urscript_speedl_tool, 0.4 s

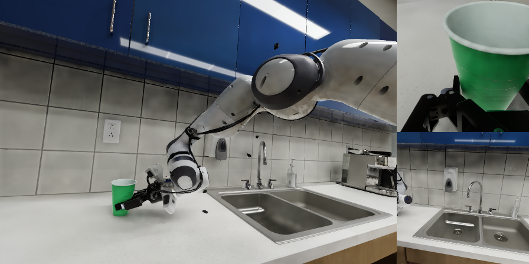R -274 259 629, -93 37 0, -1 0 100, 72. Camera 297, 0 -6 100, 100 -8 0

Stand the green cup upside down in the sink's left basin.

speedl(in_tool([0.027, -0.001, -0.010, 0.00, 0.00, 0.00]), a=5)
rq_move(45)
